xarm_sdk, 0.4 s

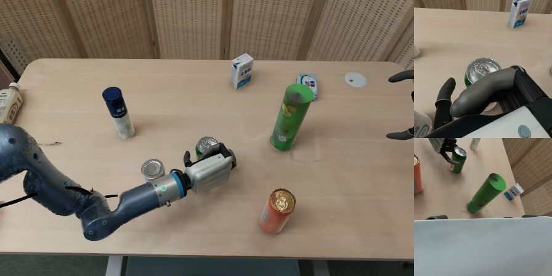R 398 -358 272, 37 73 -58, 89 -9 45, 104, tips -23 66 135, -33 160 136, -38 86 86, -49 82 73, -63 83 57. L 394 12 95, 82 10 -56, 12 -99 0, 93, tips -1 70 137, 7 156 140, 18 81 83, 34 79 73, 50 85 61. Camera 2 0 704, 58 2 -81, 3 -100 0
right.set_servo_cartesian([398.0, -358.3, 271.9, 141.8, -42.8, 112.2])
right.set_gripper_position(850)
right.move_thumb(-22.6, 66.4, 134.6)
right.move_index(-32.7, 160.3, 136.0)
right.move_middle(-37.9, 86.1, 86.4)
right.move_ring(-49.5, 82.4, 72.7)
right.move_little(-63.5, 83.0, 56.5)
left.set_servo_cartesian([394.2, 12.5, 95.3, 180.0, -56.1, 7.2])
left.set_gripper_position(775)
left.move_thumb(-1.1, 70.0, 137.1)
left.move_index(7.1, 155.9, 140.3)
left.move_middle(17.6, 81.1, 83.4)
left.move_ring(34.3, 78.9, 72.8)
left.move_little(50.1, 85.5, 61.0)

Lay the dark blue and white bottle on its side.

left.set_servo_cartesian([352.0, 7.5, 133.6, 180.0, -56.1, 7.1])
left.set_gripper_position(850)
